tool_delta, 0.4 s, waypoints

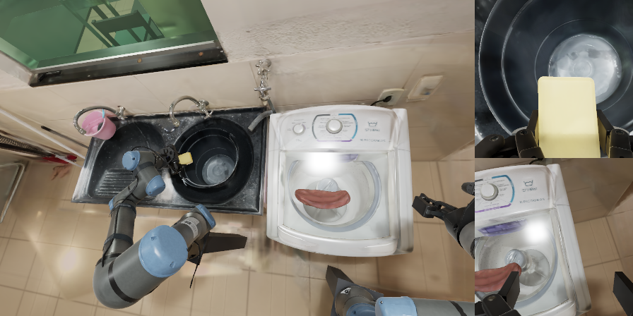R 318 682 82, 13 87 48, 95 2 -31, 87. L -575 994 372, 19 94 29, 29 23 -93, 54. Camera 1120, -26 91 32, 96 28 0

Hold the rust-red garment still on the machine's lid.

R500500500500500500501 L478432500498501486459
